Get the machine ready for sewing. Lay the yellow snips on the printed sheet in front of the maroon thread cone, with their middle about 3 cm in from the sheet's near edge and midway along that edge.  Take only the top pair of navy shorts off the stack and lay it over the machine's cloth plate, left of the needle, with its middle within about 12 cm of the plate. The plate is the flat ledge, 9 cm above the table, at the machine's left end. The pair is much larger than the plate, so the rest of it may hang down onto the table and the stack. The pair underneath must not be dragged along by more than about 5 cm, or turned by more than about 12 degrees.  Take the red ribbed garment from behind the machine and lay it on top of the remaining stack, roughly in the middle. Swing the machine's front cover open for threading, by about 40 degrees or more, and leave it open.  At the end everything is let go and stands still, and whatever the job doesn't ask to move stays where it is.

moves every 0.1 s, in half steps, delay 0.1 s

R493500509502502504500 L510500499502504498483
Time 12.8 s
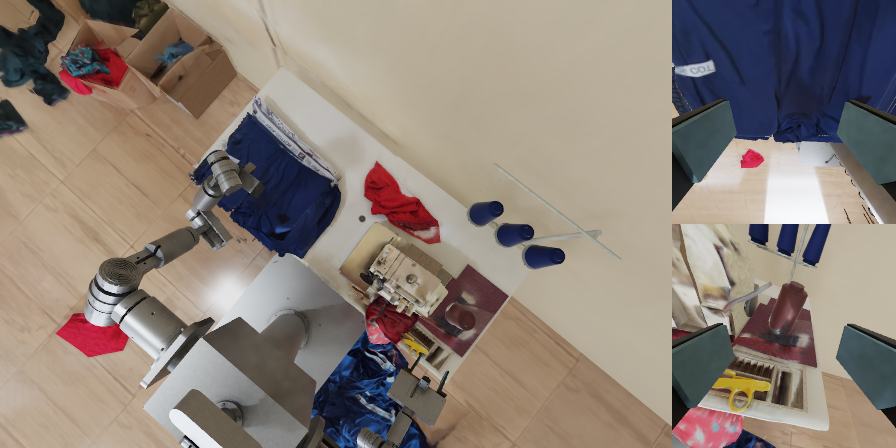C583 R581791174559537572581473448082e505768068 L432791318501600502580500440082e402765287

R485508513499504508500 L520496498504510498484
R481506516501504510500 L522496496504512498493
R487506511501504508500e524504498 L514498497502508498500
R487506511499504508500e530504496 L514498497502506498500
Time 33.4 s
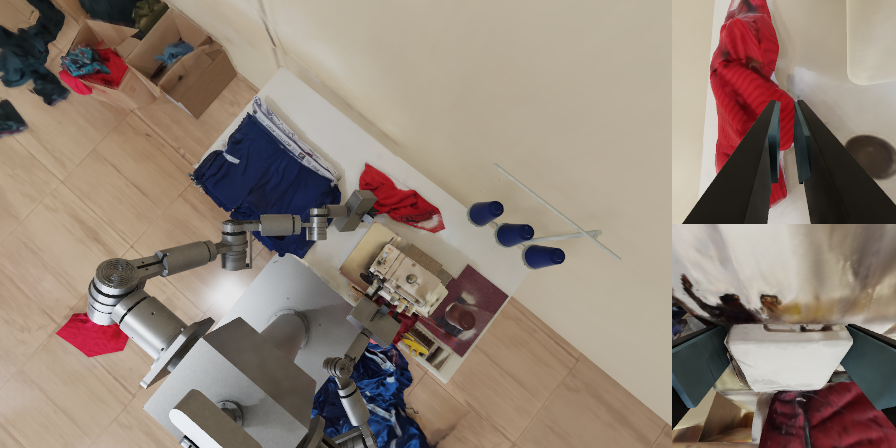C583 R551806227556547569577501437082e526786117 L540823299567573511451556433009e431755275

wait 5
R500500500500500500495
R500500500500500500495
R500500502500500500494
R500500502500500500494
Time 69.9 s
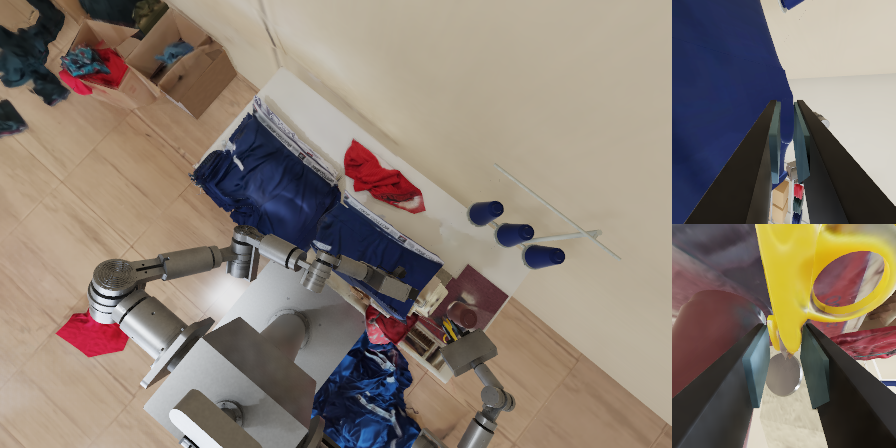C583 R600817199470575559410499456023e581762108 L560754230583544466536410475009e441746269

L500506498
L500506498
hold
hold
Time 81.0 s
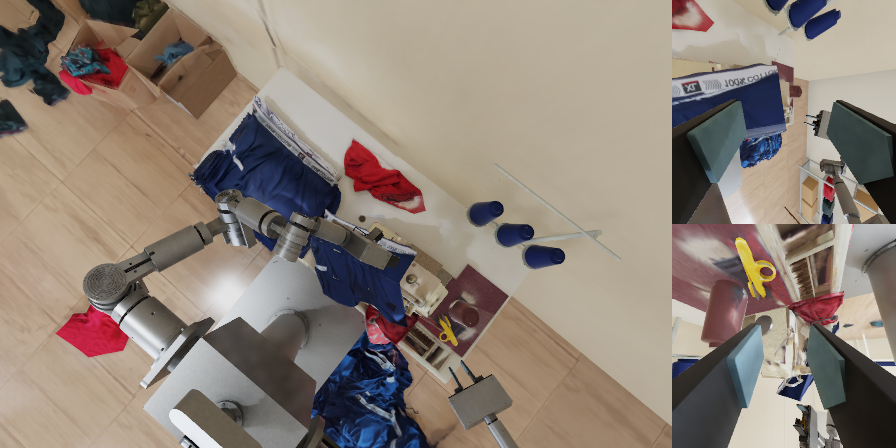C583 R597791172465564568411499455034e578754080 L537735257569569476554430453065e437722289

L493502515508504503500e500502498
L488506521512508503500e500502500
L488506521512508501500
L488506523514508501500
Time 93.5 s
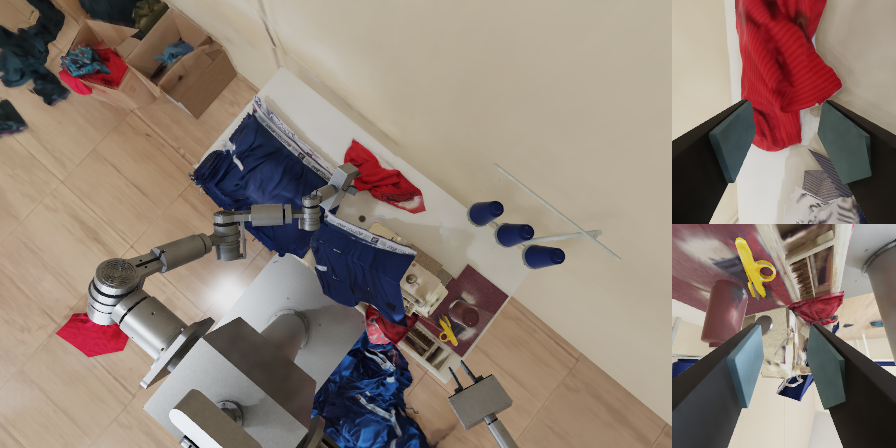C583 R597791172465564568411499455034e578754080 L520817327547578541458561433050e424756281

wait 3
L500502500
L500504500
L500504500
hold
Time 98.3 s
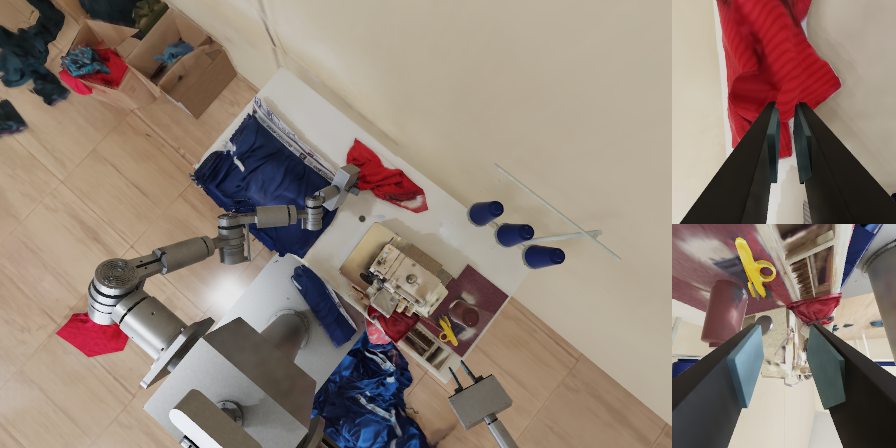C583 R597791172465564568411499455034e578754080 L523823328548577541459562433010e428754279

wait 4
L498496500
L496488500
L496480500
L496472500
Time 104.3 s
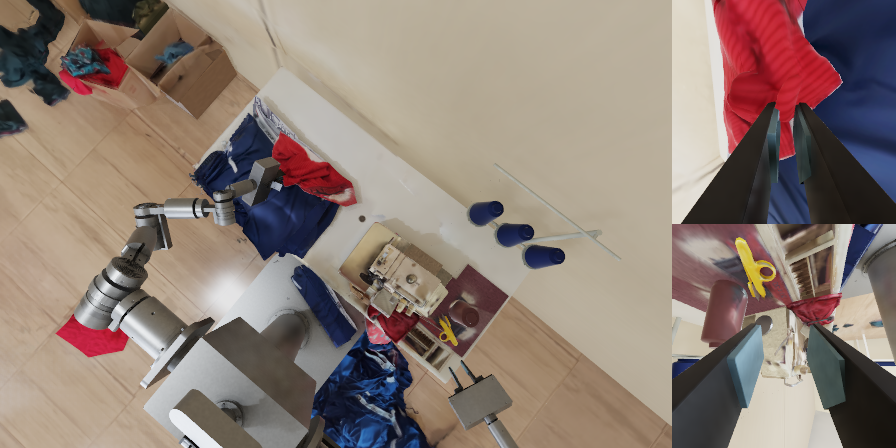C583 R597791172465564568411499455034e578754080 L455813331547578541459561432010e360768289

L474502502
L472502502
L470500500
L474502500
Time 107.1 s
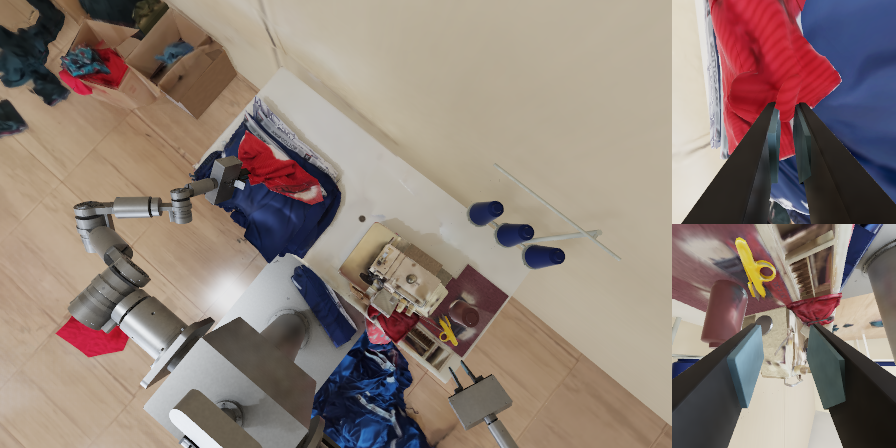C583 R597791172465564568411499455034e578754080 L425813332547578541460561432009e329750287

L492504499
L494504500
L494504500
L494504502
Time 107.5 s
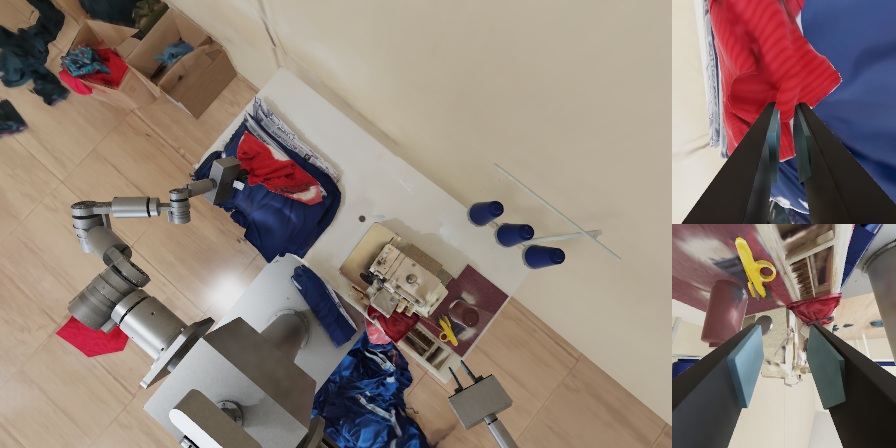C583 R597791172465564568411499455034e578754080 L424814332548577541459561432009e328749287

L494504502
L496504500e497488508
L496504500e497486508
L494504502
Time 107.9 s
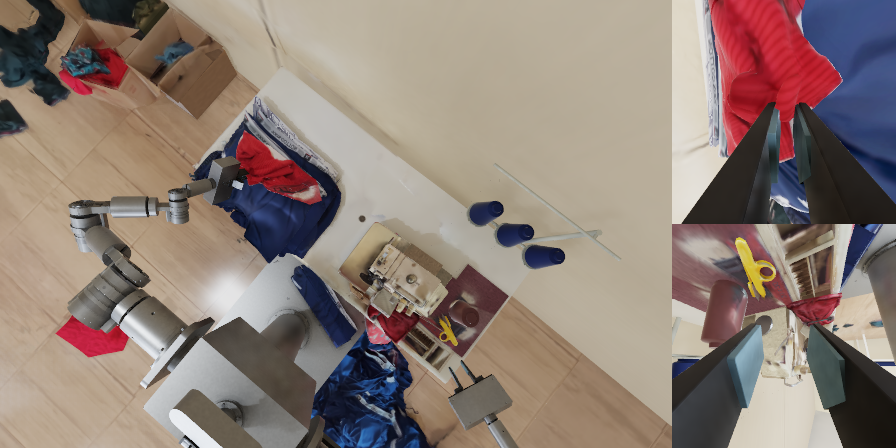C583 R597791172465564568411499455034e578754080 L424814332548577541460562432009e327748287

L494504502
L494504500
L494504500
L494504502
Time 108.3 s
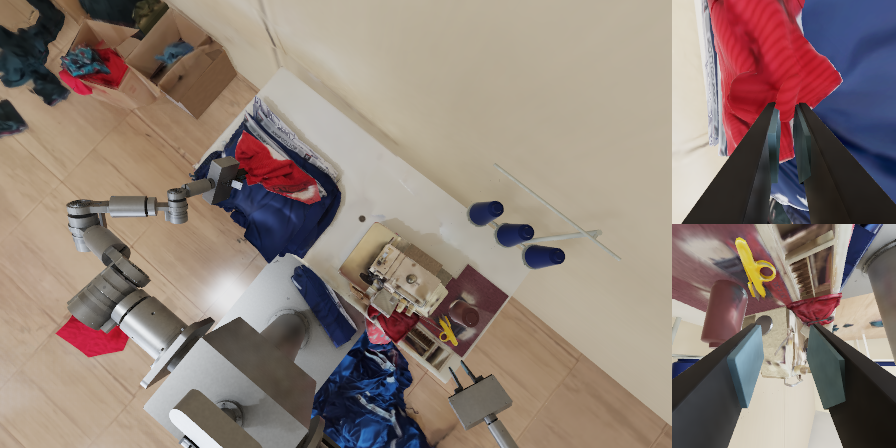C583 R597791172465564568411499455034e578754080 L423814332549577541460562433009e326747287

L494504500
L496504500e499486510
Le501488510
hold
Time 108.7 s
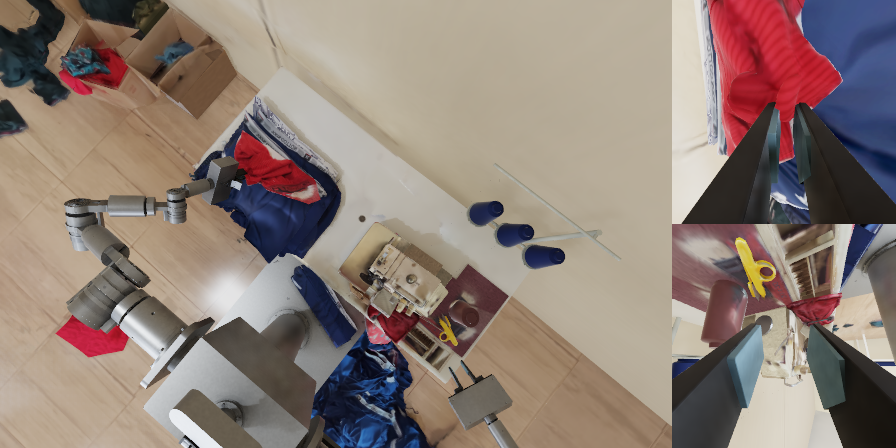C583 R597791172465564568411499455034e578754080 L422815332548577542460562433009e326745288

hold
hold
L500496500
L500490500
L496482496498502500491
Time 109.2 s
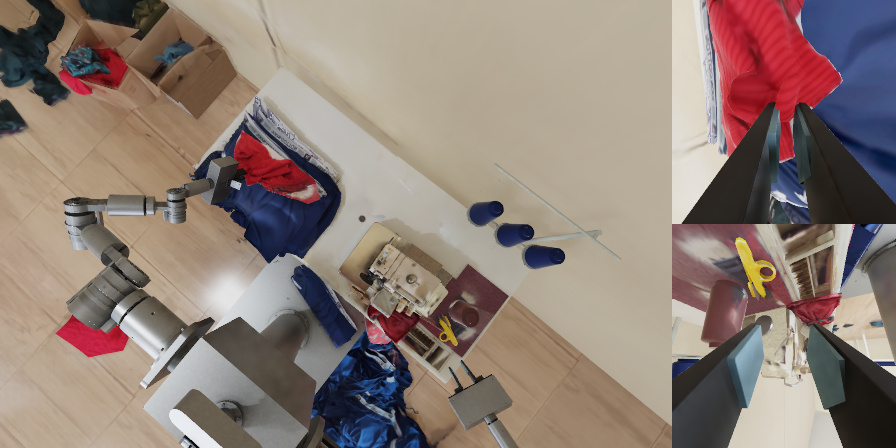C583 R597791172465564568411499455034e578754080 L422815332548577541460561432009e326744288

L493478491496504498491
L491486487496506496491
L489496485494506496491
L487502487494506496491e485460507
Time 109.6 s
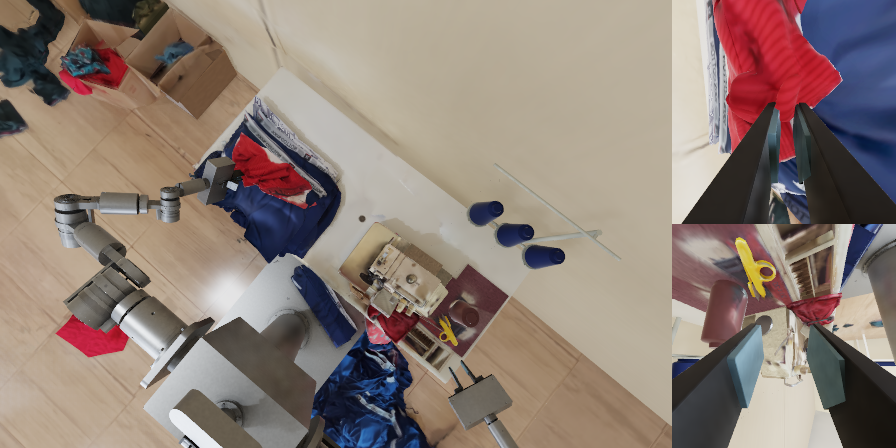C583 R597791172465564568411499455034e578754080 L420812330550578538458560432009e323738289

L489502489496506496491e489462507
L489502489496504498491
L491502489496504498491
L491502489
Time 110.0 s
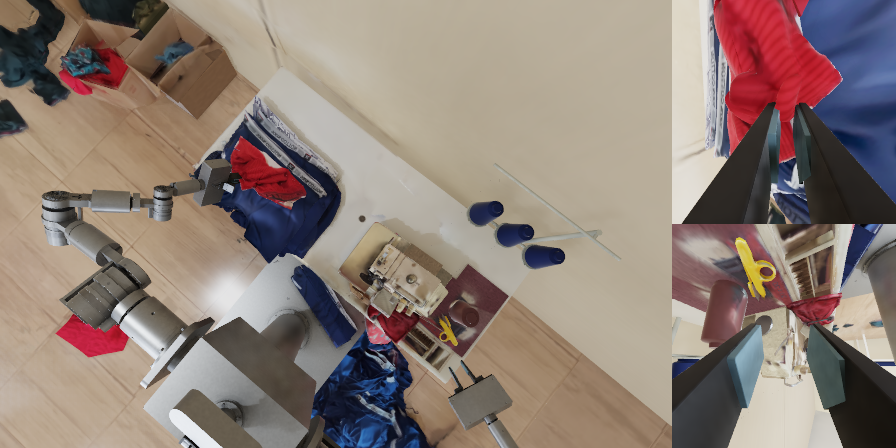C583 R597791172465564568411499455034e578754080 L419811327555577532458559431009e321732290

L491504491496502500491
L495504494496504498491e498480506
L495502494
L493502493498502500491
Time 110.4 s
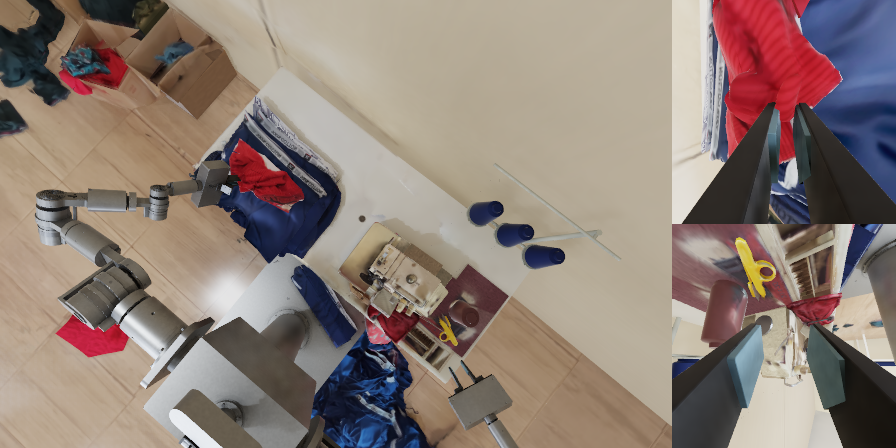C583 R597791172465564568411499455034e578754080 L417812325557577530457558431009e319729290

L495502494
L496502496498502498491
L496502496
L496504498
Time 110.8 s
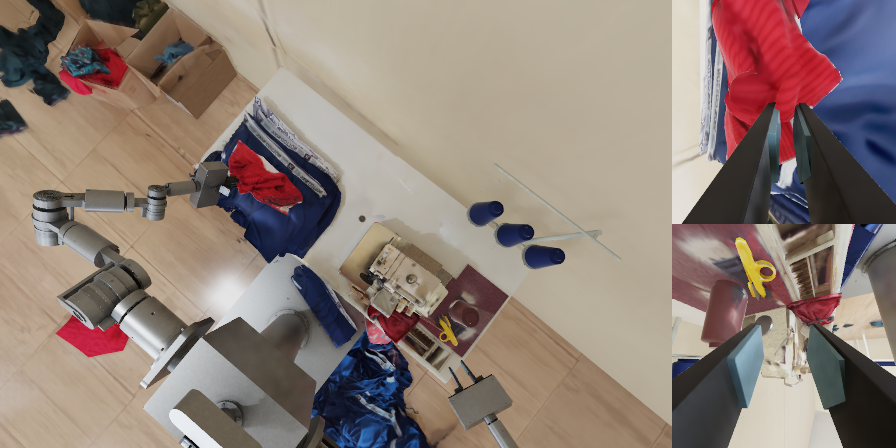C583 R597791172465564568411499455034e578754080 L417812324558576528457558430009e319728289

L498504498e503492506
L498504498e503490508
L496506498
L498504498
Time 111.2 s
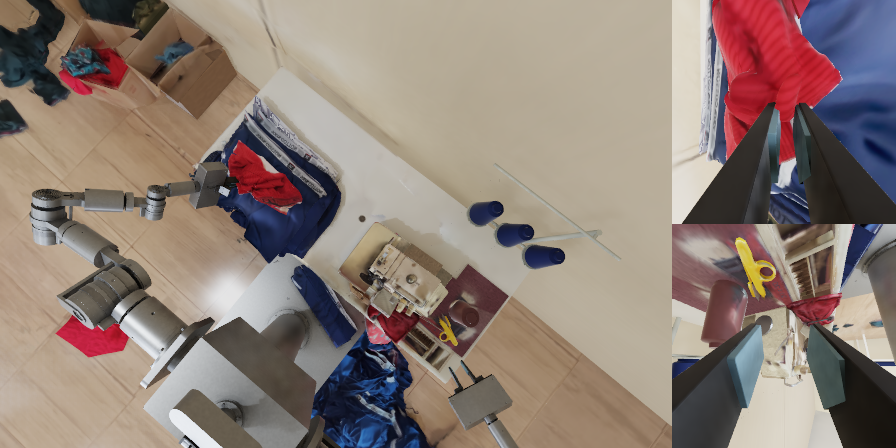C583 R597791172465564568411499455034e578754080 L416812324558576528457558431009e319727290

L498504498
L498506498
L498504500
L498504498
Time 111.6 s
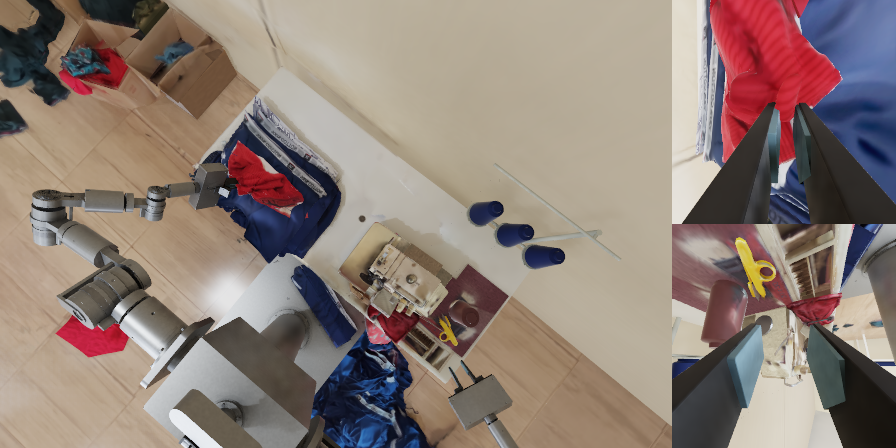C583 R597791172465564568411499455034e578754080 L416813323558577528457558431009e319727290

L498504498
hold
Le503492506
Le503492508
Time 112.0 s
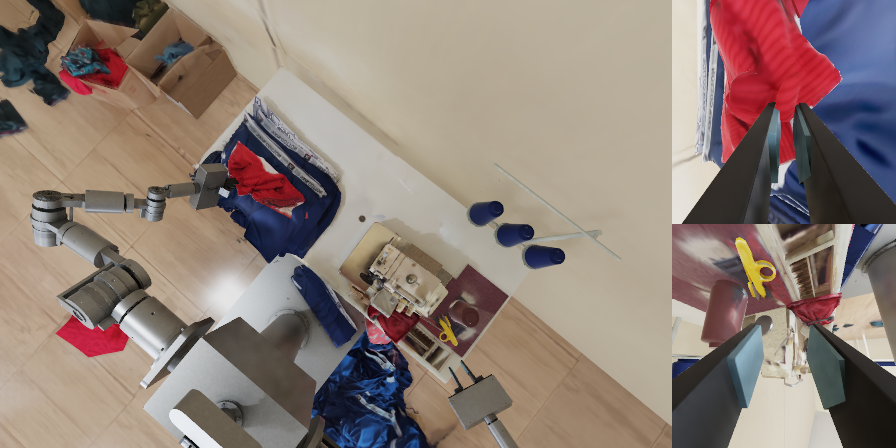C583 R597791172465564568411499455034e578754080 L416813323558576528458558430009e319728289

hold
hold
hold
hold
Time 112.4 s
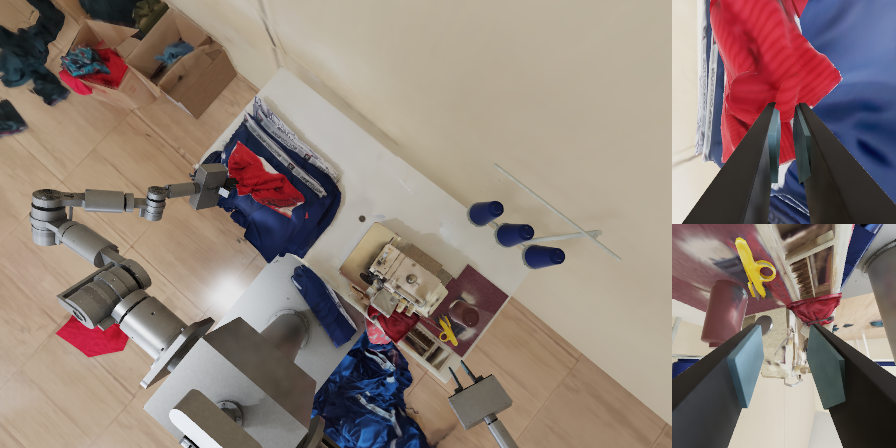C583 R597791172465564568411499455034e578754080 L416814323558576528457558431009e319727290

L500502500500500500521
L500500500500500500521
L500500500500500500512
hold
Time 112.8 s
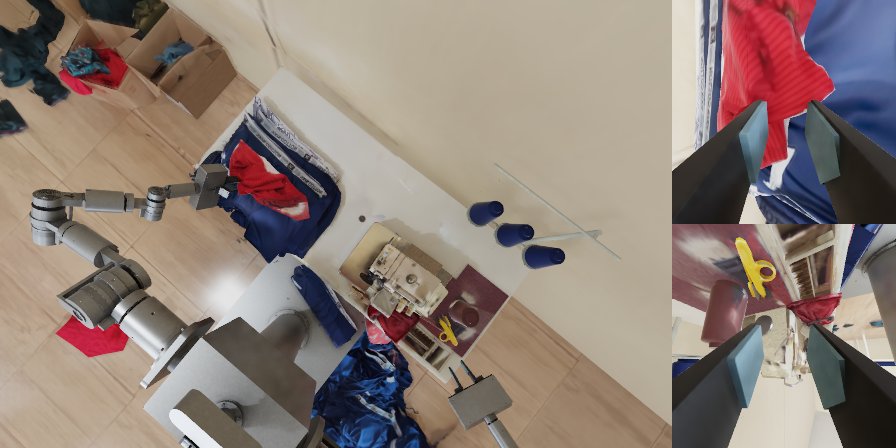C583 R597791172465564568411499455034e578754080 L415814323558577528457558431029e319727290

hold
hold
hold
hold
L496486500
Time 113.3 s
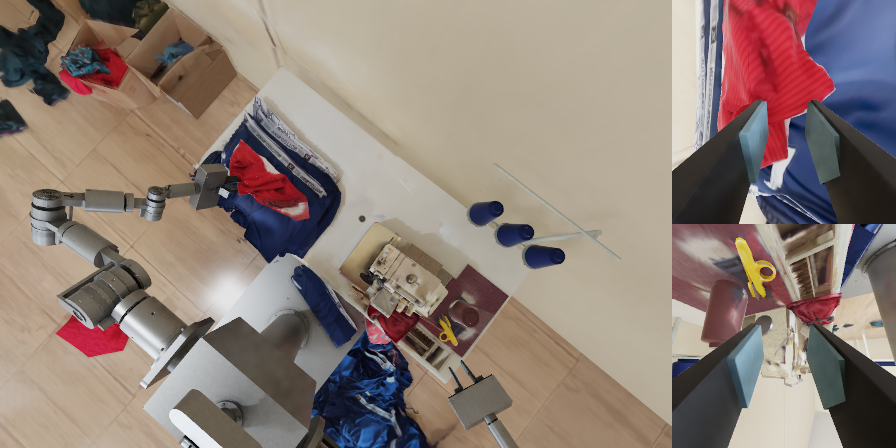C583 R597791172465564568411499455034e578754080 L415814323558577528457558431029e319726290

L494472498
L493458489498502502470
L491446483498502504470
L502468470491504509485
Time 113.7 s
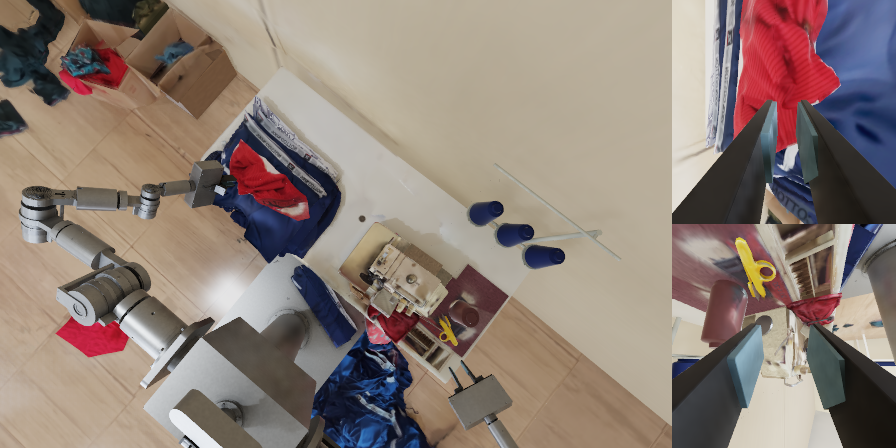C583 R597791172465564568411499455034e578754080 L414805323558577528457558431000e319719290

L513480459485504515500e519488508
L526484448481504516500
L529490444479504514500e527522516
L528496446479504514500e528528520
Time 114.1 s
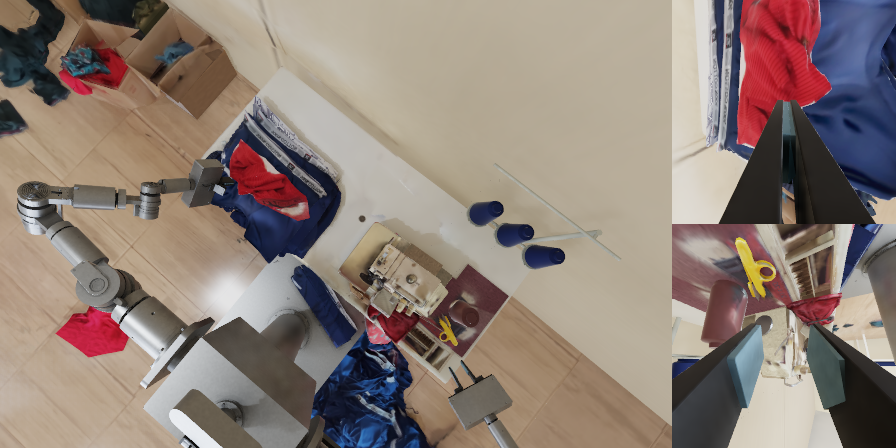C583 R597791172465564568411499455034e578754080 L415802319549584522451547427000e322716292

L523498464485502513500
L520498474487502513500
L520498476487502513500
L513496489493502507500
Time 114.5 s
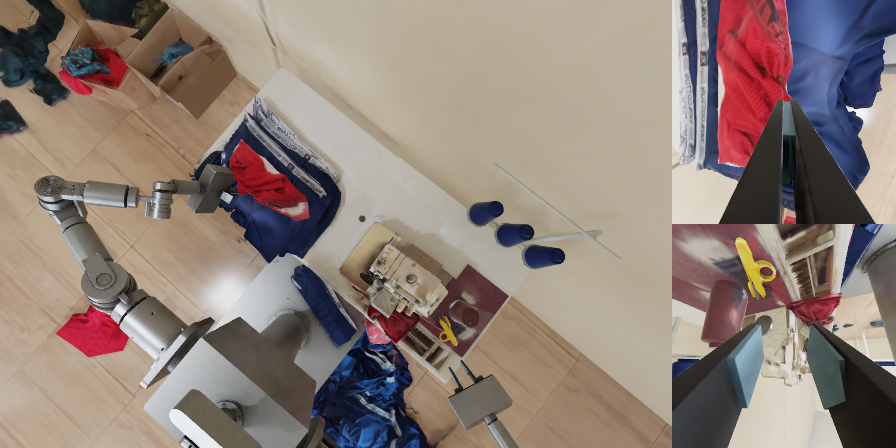C583 R597791172465564568411499455034e578754080 L419802312541590512447535423000e328720297

L513502489496502506500
L513510483495502508500
L516512479493504509500
L514514479493502509500
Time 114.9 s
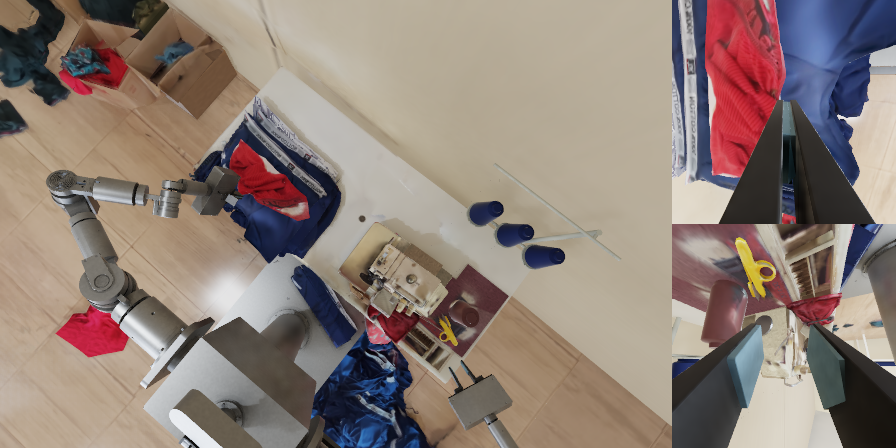C583 R597791172465564568411499455034e578754080 L422804308535594507443527422000e335723301

L518512481493502509500e535526515
L516512481493502509500e533526513
L511508485496502504500
L507508491498502504500
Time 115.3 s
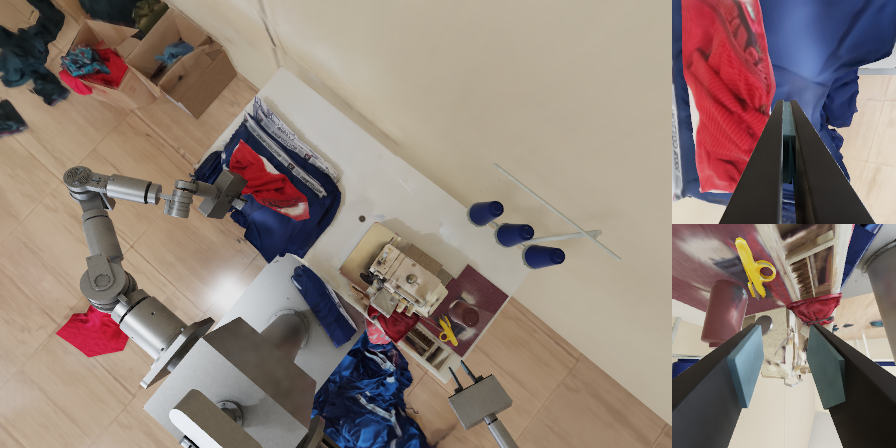C583 R597791172465564568411499455034e578754080 L425806305530595503441521422000e341726304

L507512491496502506500
L507514489496502504500
L507512491498500504500e514520501
L505512490498500504500e516522501
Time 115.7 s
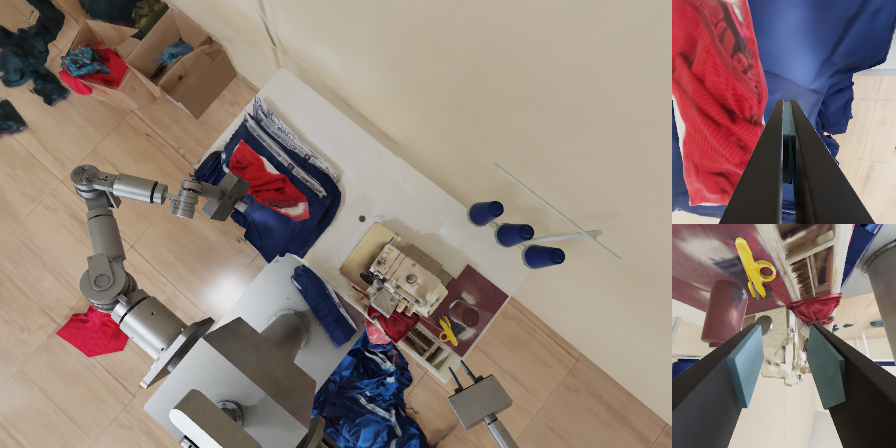C583 R597791172465564568411499455034e578754080 L425808303526596500440517422000e344727305

L507512489498502504500
L505510492498502504500
L506508495
L504506494498500504500
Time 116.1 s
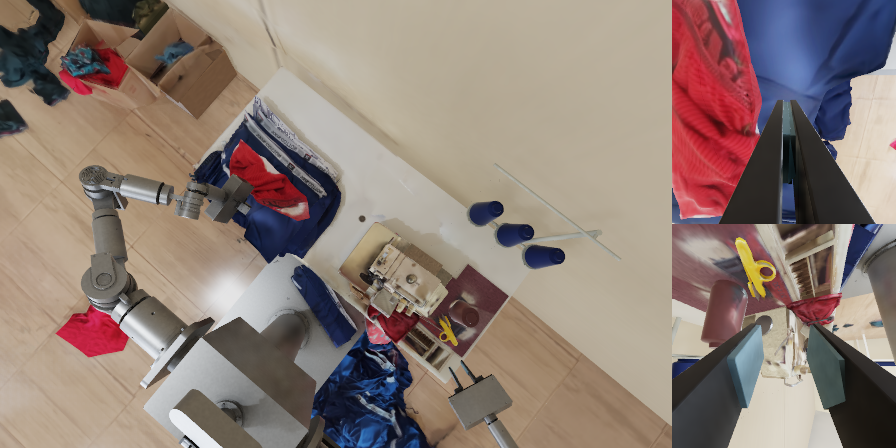C583 R597791172465564568411499455034e578754080 L427810301524597498439514422000e347730305

L502506494
L504506494e506518497
L502506494498500502500e506520495
L502506494
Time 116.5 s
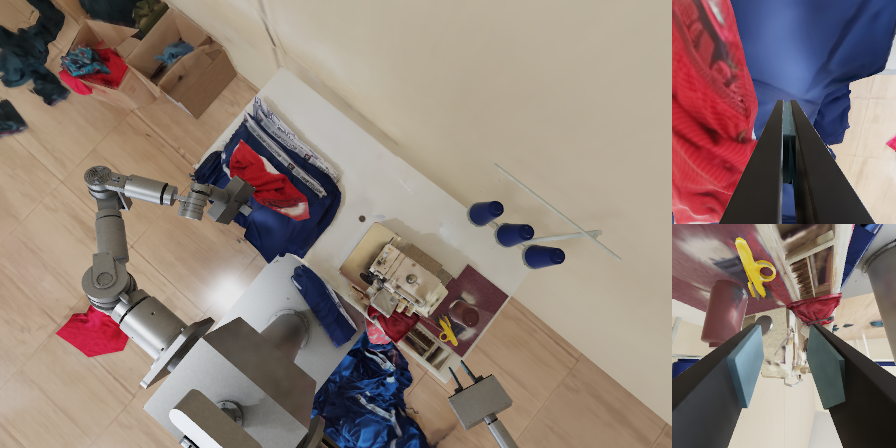C583 R597791172465564568411499455034e578754080 L427812300522597497439512422000e349732306

L502504496
L502504496500502502500
L502504496
L502504498
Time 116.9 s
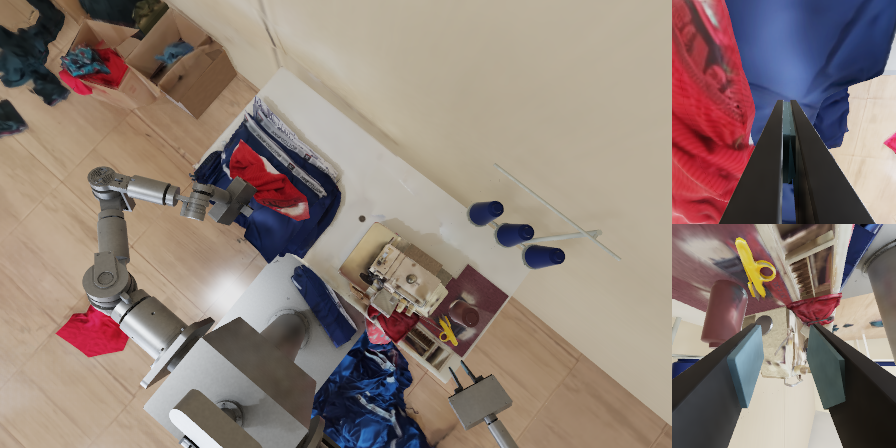C583 R597791172465564568411499455034e578754080 L428813299521598497438511422000e350733306

L500504498498500502500
L502504498e506516497
L502504498e504518494
L502504494
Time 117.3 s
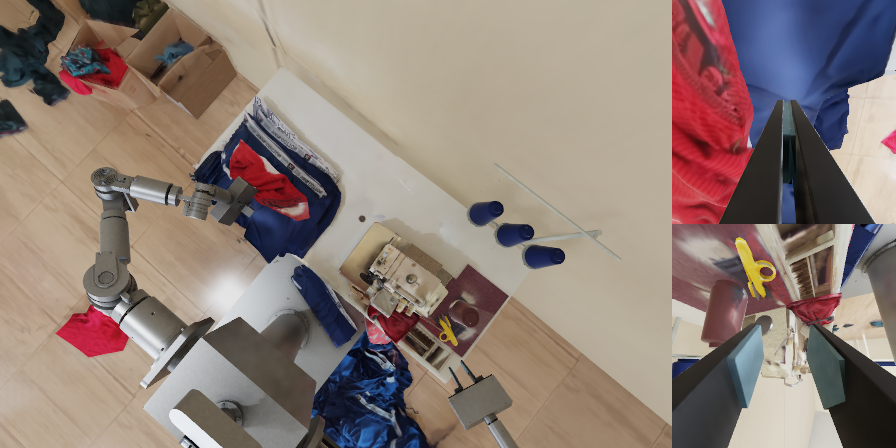C583 R597791172465564568411499455034e578754080 L428813299520598496438509422000e351735305

L502504496498500502500
L500504498
L502504498
L502502498500502502500
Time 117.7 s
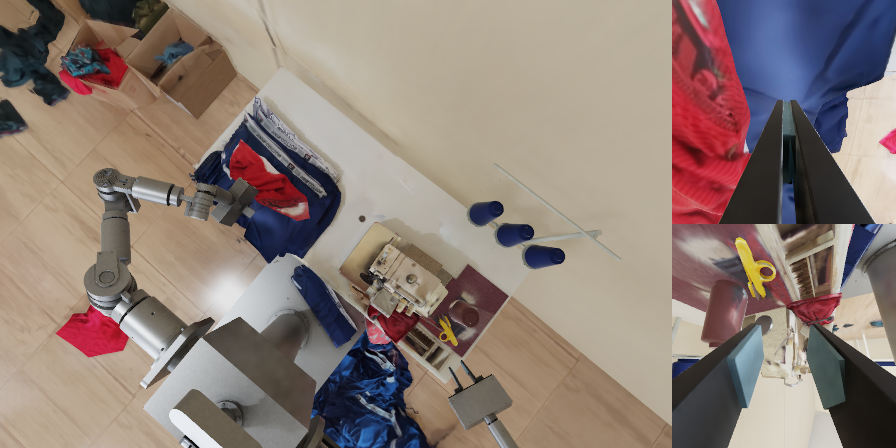C583 R597791172465564568411499455034e578754080 L429814298520598495438508422000e352736305

hold
Le500510496
Le498510496
hold
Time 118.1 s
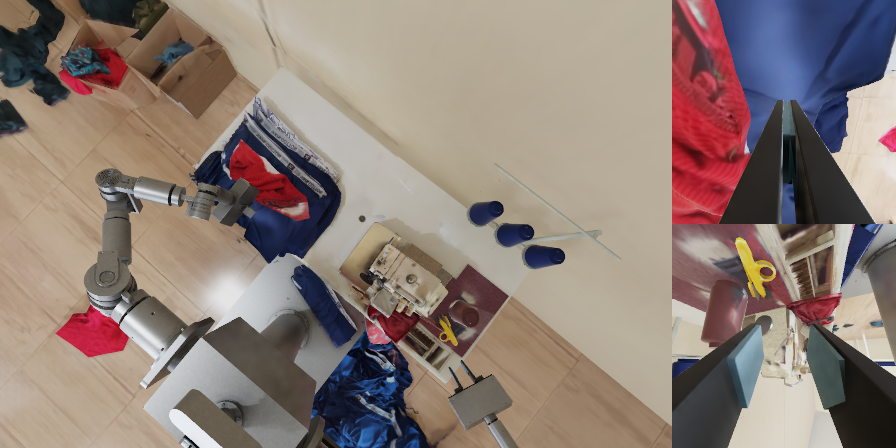C583 R597791172465564568411499455034e578754080 L429814298519598495437508422000e353737305

hold
hold
L500502500
L500504498
L500506500
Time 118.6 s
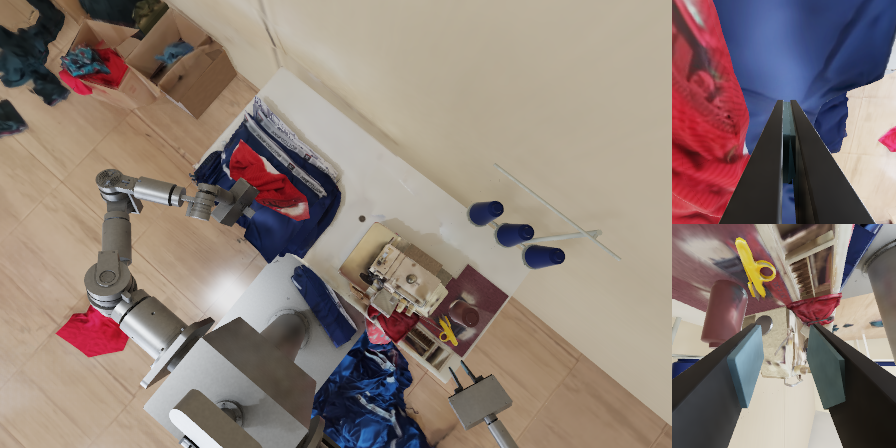C583 R597791172465564568411499455034e578754080 L429815298518598495437507422000e353737305

L500504500
L500504500
L500506500
L500506500
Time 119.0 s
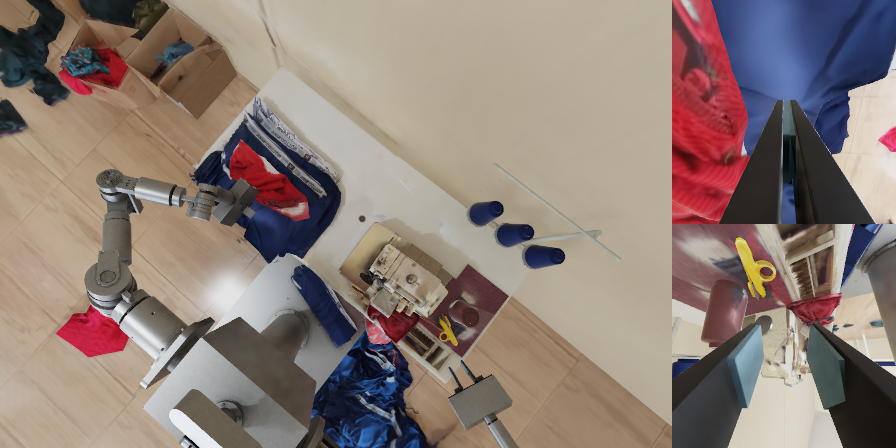C583 R597791172465564568411499455034e578754080 L428815298518598495437507422000e353738305

L500504500e499516492
L500504500e499516492
L500506498
L500506498
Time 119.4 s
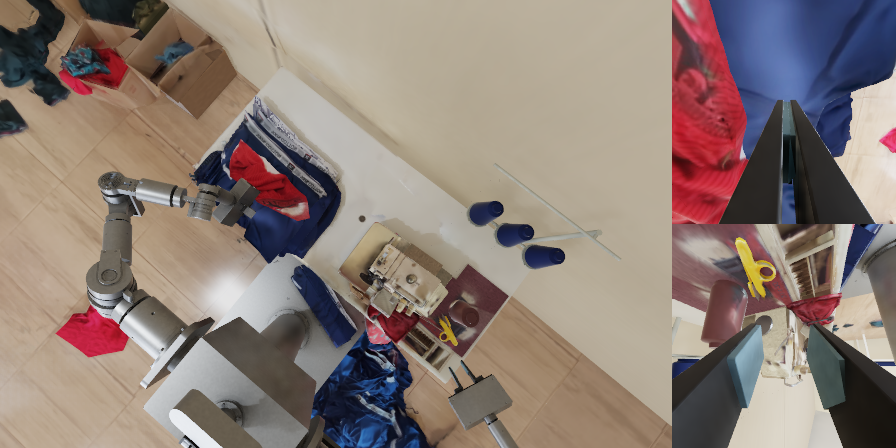C583 R597791172465564568411499455034e578754080 L429816298518598495437507422000e352740304

L500504498
L500504500
L500504500
L500506500
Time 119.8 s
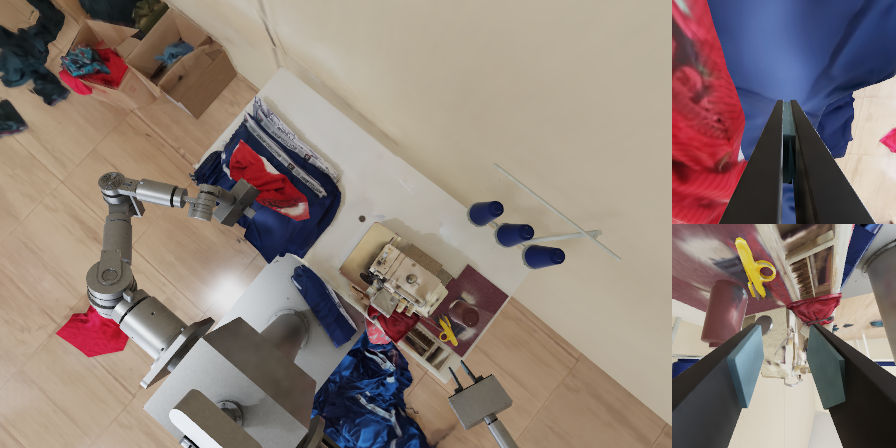C583 R597791172465564568411499455034e578754080 L428817298518598495437508422000e352740304

L500506500
L500504500
L500504500e499514492
L500506500e499516492
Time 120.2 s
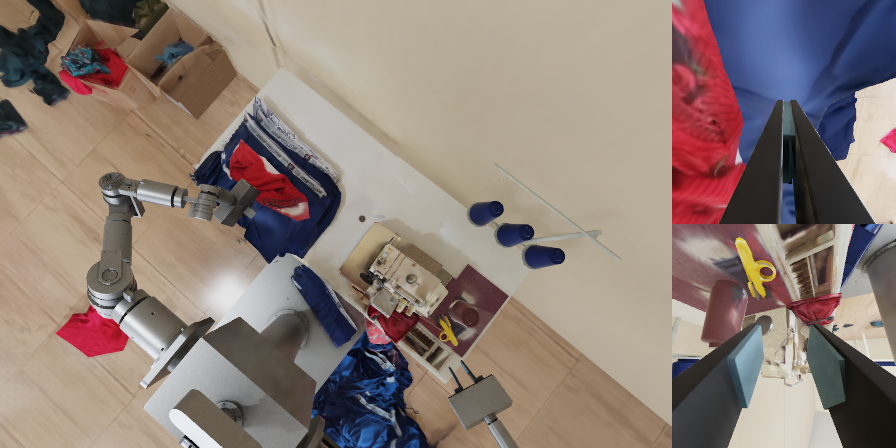C583 R597791172465564568411499455034e578754080 L429818298518598495437508423000e352741303

L500506498
hold
L500504500
L500506500
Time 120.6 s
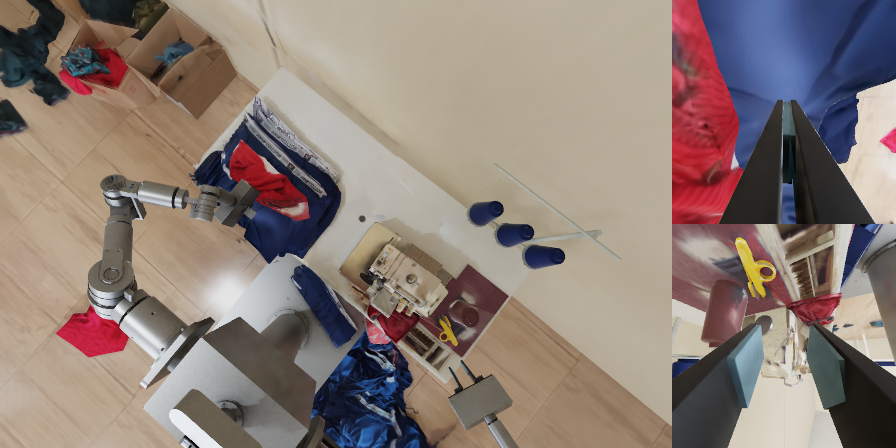C583 R597791172465564568411499455034e578754080 L428819298518598495437507423000e352742302

L500506500
L500500500
L500500500
L500500500
L500496500
hold
L504500502
L506502504
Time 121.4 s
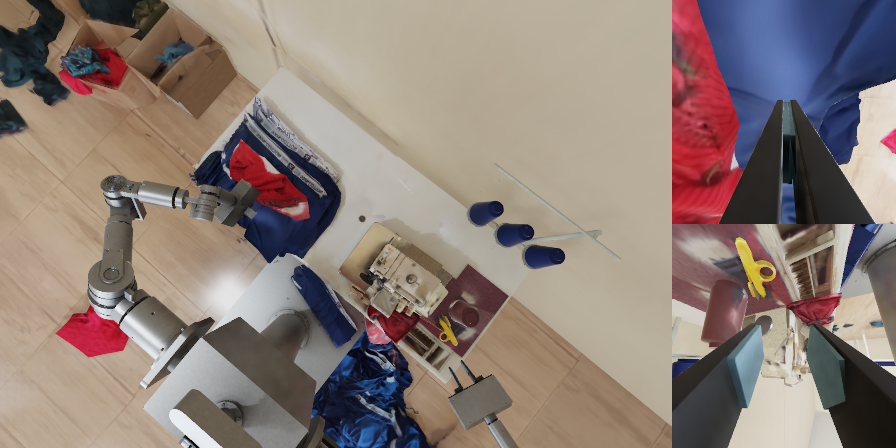C583 R597791172465564568411499455034e578754080 L429819298518598495437508422000e352743302

L504500504
L504500504
L506500504
L505500506
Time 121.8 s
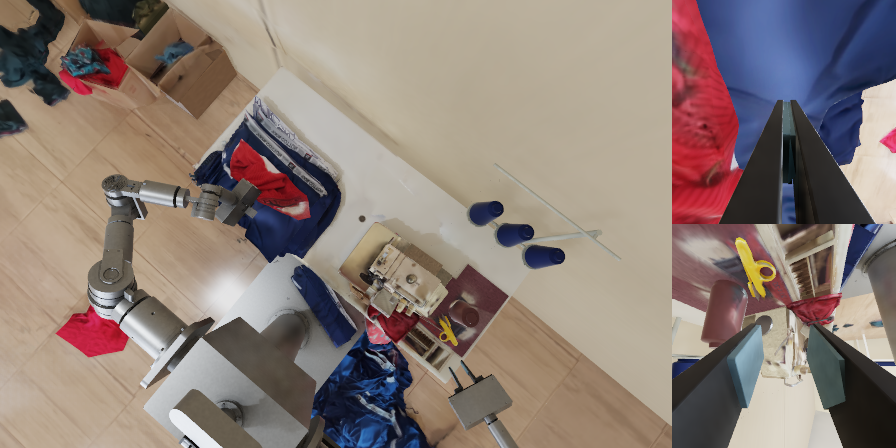C583 R597791172465564568411499455034e578754080 L429819299518598494437507422000e353743303

L506500504
L506500504
L506500504
L504502502
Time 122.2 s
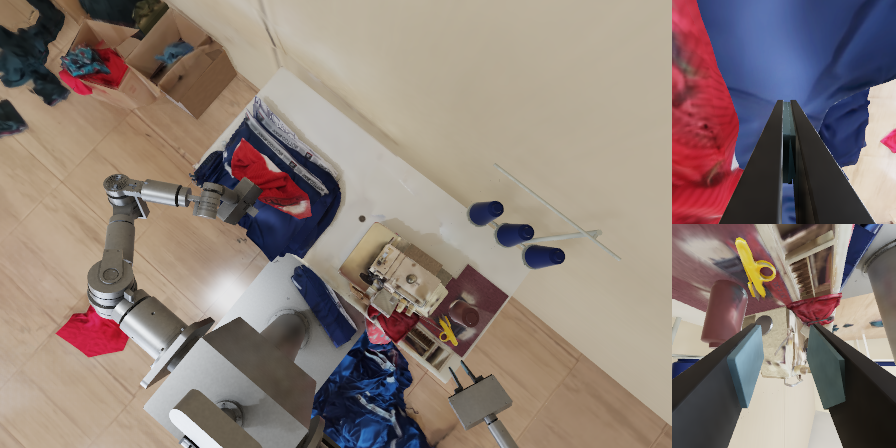C583 R597791172465564568411499455034e578754080 L430819300518598495437507422000e354743303

L502502502
L502500504
L504500504
L504500504e502510496
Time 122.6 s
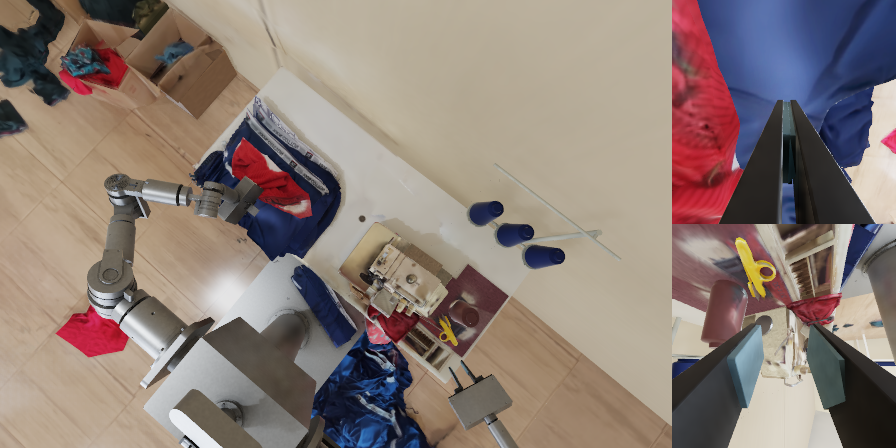C583 R597791172465564568411499455034e578754080 L431819301518598494437507422000e355743303

L504500502e502512494
L504502500
L504502502
L504500504
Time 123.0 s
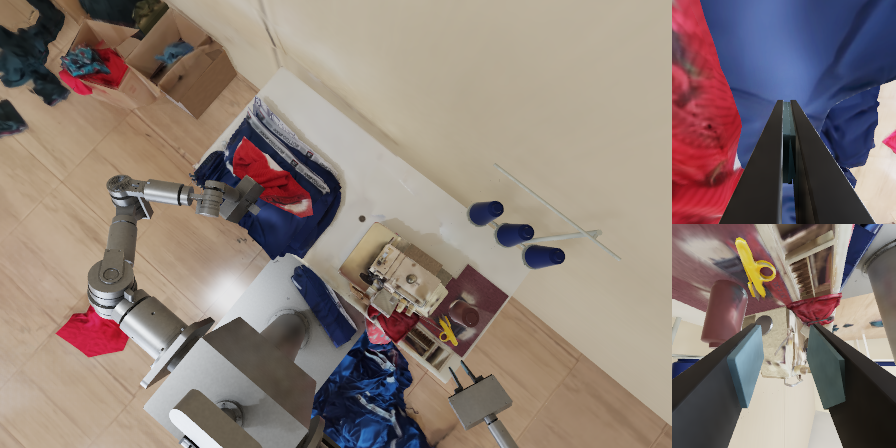C583 R597791172465564568411499455034e578754080 L432819302518598495437508422000e356744303

L504500504
hold
hold
hold
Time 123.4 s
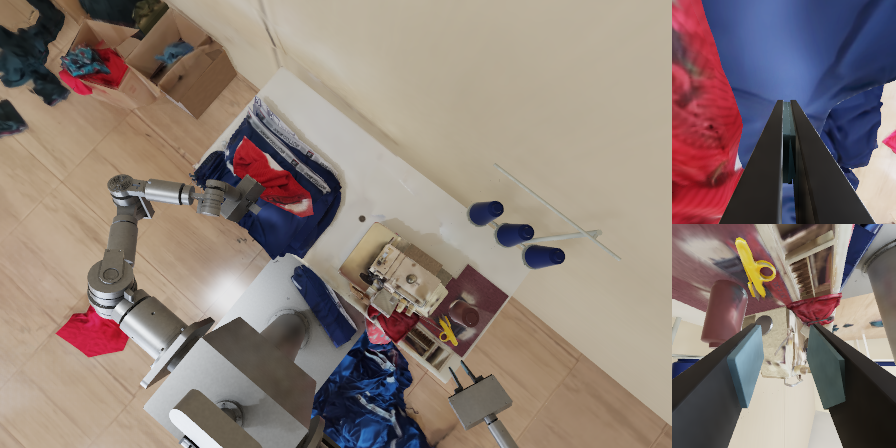C583 R597791172465564568411499455034e578754080 L432819302518598495437507422000e356744303

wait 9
L504500502
L507500507
L511484509
L513468507
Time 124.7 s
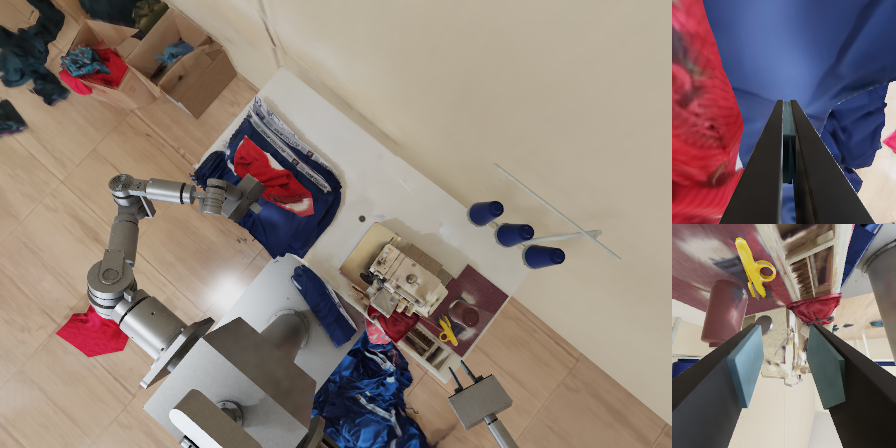C583 R597791172465564568411499455034e578754080 L433819303518598495437507422000e357744303

L514440499
L513420491
L515444487500500500540
L515476483498502502540
